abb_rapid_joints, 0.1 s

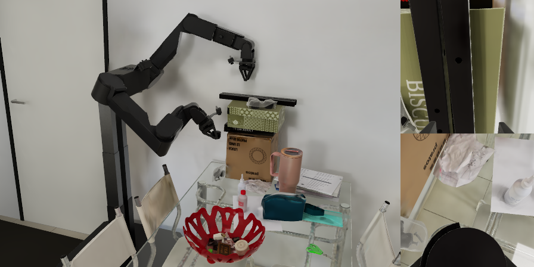R joints -60 15 81 -110 -40 -65 77, 452 17 303, 58 22 -78, 37 -93 1, 41. L joints -42 -167 -7 67 -9 13 70, 529 321 532, 0 -1 -100, 4 100 -1, 39. Camera 975 -1678 961, -31 89 -34, 94 33 0
T_ROB_R: MoveAbsJ [-60.0,15.4,80.6,-109.8,-39.6,-65.4,76.6], vmax, fine, tool0;
T_ROB_R: g_MoveTo 40.6;
T_ROB_L: MoveAbsJ [-41.6,-167.5,-7.2,66.6,-9.1,13.3,70.3], vmax, fine, tool0;
T_ROB_L: g_MoveTo 38.7;

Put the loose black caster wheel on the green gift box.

T_ROB_R: MoveAbsJ [-71.2,13.7,83.8,-117.2,-45.3,-70.2,80.3], vmax, fine, tool0;
T_ROB_R: g_MoveTo 27.9;
T_ROB_L: g_MoveTo 40.4;
